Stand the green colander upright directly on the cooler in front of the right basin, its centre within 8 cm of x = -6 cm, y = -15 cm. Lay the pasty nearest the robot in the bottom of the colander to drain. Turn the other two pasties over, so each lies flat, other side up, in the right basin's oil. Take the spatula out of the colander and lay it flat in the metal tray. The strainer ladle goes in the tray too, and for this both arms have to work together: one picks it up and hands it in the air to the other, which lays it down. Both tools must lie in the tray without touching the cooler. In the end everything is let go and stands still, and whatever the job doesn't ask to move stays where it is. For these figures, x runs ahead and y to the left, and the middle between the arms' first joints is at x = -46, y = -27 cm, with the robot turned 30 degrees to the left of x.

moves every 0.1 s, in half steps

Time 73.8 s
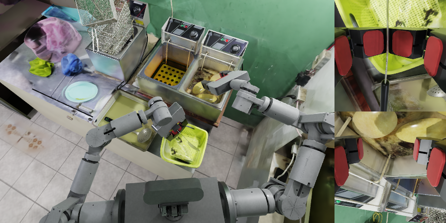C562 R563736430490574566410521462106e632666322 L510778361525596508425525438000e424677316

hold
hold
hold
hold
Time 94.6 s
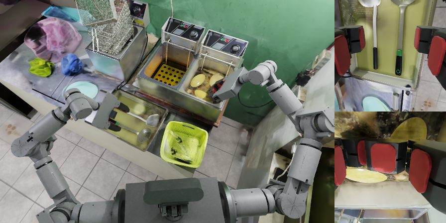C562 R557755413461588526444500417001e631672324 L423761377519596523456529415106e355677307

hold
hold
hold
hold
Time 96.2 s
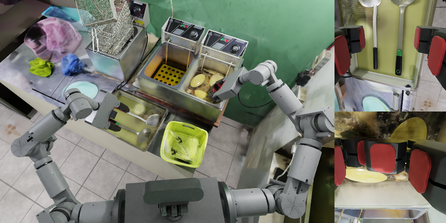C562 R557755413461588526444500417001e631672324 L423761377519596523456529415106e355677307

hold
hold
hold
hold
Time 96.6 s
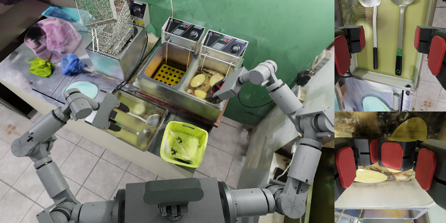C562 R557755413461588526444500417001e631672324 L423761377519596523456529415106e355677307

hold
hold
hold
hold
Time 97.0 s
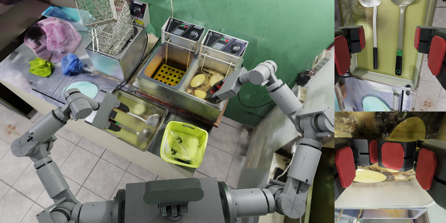C562 R556755413461588526444500417001e631672324 L423761377519596523456529415106e355677307

hold
hold
hold
hold
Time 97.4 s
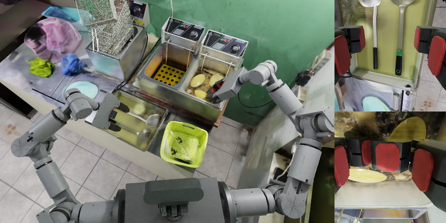C562 R557755413461588526444500417000e631672324 L423761377519596523456529415106e355677307

hold
hold
hold
hold
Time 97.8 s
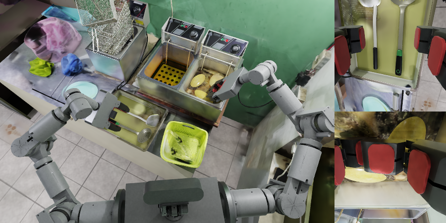C562 R557755413461588526444500417001e631672324 L423761377519596523456529415106e355677307

hold
hold
hold
hold
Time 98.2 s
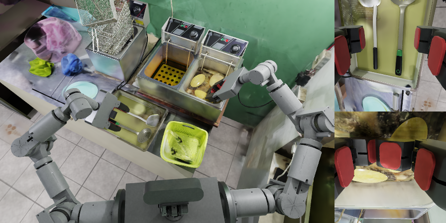C562 R557755413461588526444500417001e631672324 L423761377519596523456529415106e355677307

hold
hold
hold
hold
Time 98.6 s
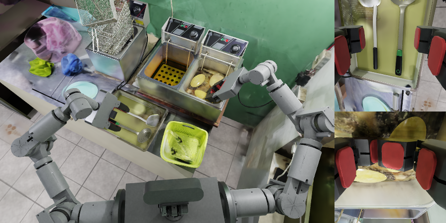C562 R556755413461588526444500417001e631672324 L423760377519596523456529415106e355677307

hold
hold
hold
hold
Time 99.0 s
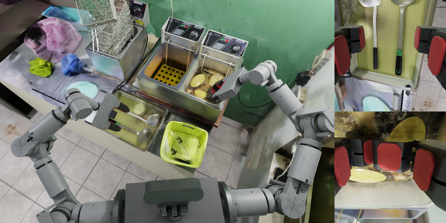C562 R556755413461588526444500417000e631672324 L423760377519596523456529415106e355677307

hold
hold
hold
hold
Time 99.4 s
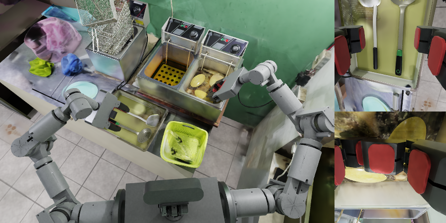C562 R557755413461588526443500417001e631672324 L423760377519596523456529415106e355677307

hold
R500484500
R502466502
R489446509506494502533
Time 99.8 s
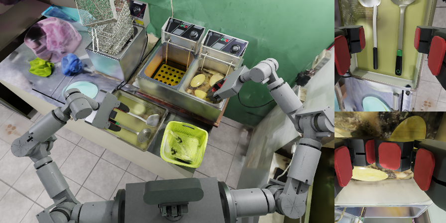C562 R557751413461588526444500417002e630671324 L423760377519596523456529415106e355677307

R475432516514488503532
R465434522520484503540
R460440526522480503540
R469456520518484503540
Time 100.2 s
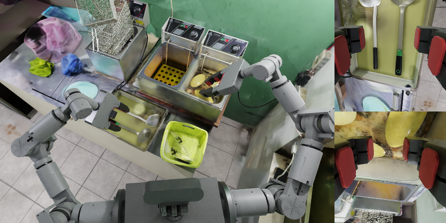C562 R549739417456584532455510411076e629668324 L423760377519596523456529415106e355677307

R477470513514490503539
R490484505506494500524
R498496502502498500507
hold
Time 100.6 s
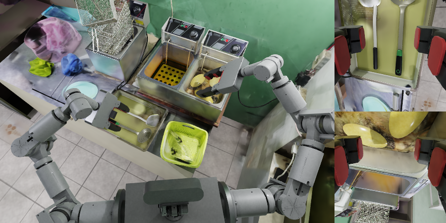C562 R547736418454582535458514410106e630668323 L423760377519596523456529415106e355677307

hold
hold
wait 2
R516508495502500498500
R531516490506500496500
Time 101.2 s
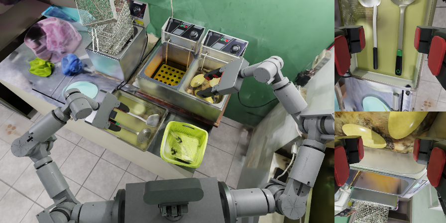C562 R548737417454582535458515410106e633669322 L423760377519596523456529415106e355677307

R537532488508500497500
R537544488508500497500
R522540493
R508534499
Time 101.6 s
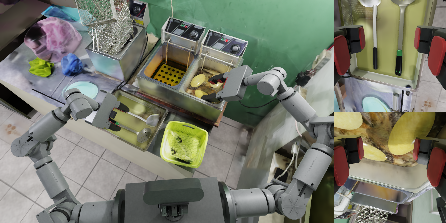C562 R555744416456581539458520411106e642672318 L423760377519596523456529415106e355677307

R503520514
R502506524
R506500532
R506500536
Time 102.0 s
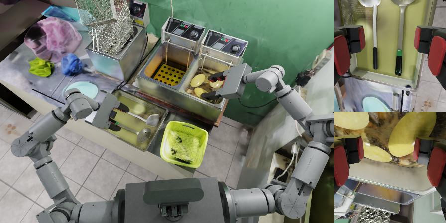C562 R555745421455580540458520412106e639673320 L423760377519596523456529415106e355677307

R504502530
R501502522
R499484508
R500466498
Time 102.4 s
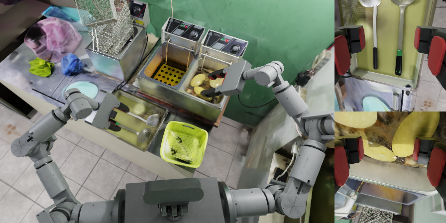C562 R556744424456581539458520411106e635673322 L423760377519596523456529415106e355677307

R494466508491518513500
R487474519482534525500
R482490527476540533500
R482504531474542536500
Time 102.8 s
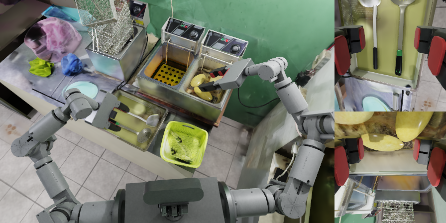C562 R553738429450577540436499423106e634672323 L423760377519596523456529415106e355677307

R487524521480530527500
R491538511487518515500
R496536506494508506500e504508500
R500530502e506504498
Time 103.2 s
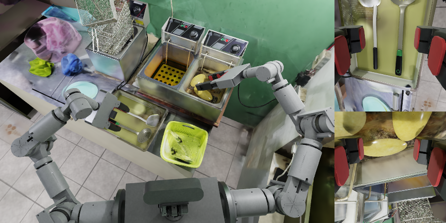C562 R552746431448576539428486432106e634676324 L423760377519596523456529415106e355677307

R513518491
R523504481
R525500482
R525502484
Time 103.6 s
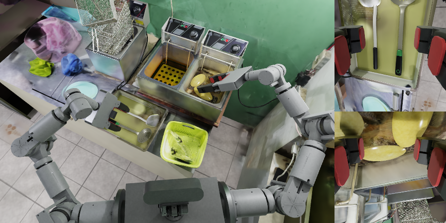C562 R554747428447575539429486431106e638676322 L423760377519596523456529415106e355677307

R512486493
R502470500
R489466485501488492500
R478468469503476482500
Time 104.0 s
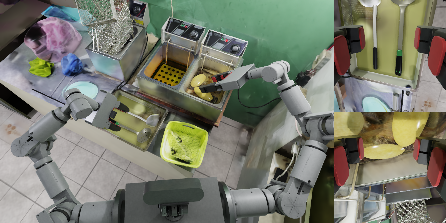C562 R555742426449577537431489428106e636673322 L423760377519596523456529415106e355677307

R476486460503472478500
R475500452503470478500
R480504463501476482500
R486502475501482488500e467484508
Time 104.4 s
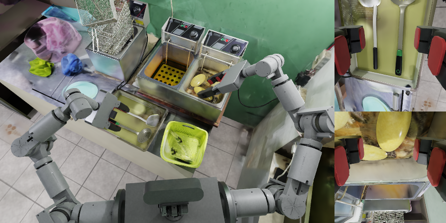C562 R551742417453584529446499416106e628669324 L423760377519596523456529415106e355677307

R495502488500492494500
hold
hold
hold
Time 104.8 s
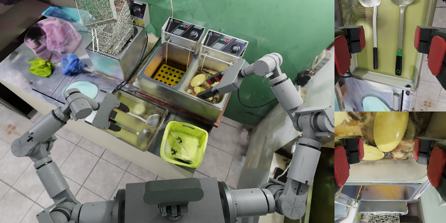C562 R550742416454584528448500415106e626668325 L423760377519596523456529415106e355677307

hold
R498516504496506494500
R496532506493514490500
R494544506493512490500
R496548506495510492500
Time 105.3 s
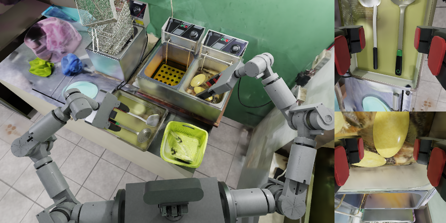C562 R549747418461588528441500419106e621667326 L423760377519596523456529415106e355677307

R498540504496506494500
R498534500
R498522500
R500514500
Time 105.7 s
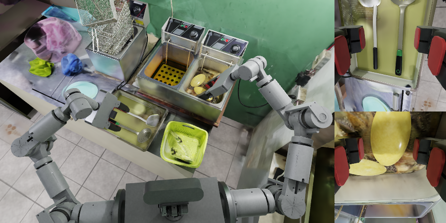C562 R549753418464589527440500420106e620669328 L423760377519596523456529415106e355677307

R502510500
R502508500
R500506500
R500506500
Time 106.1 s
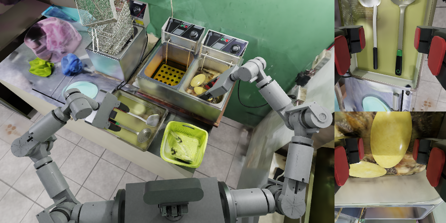C562 R549755418464589527440500420106e621670328 L423760377519596523456529415106e355677307

R500506500
R500504500
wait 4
R500504500
R500504500
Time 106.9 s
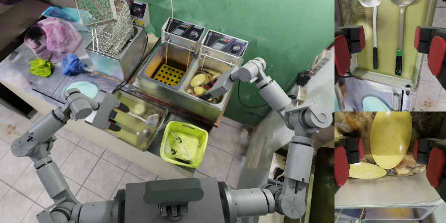C562 R549755418464589528440500420106e621670328 L423760377519596523456529415106e355677307

R500504500
R502504500
R502504500
R500506498
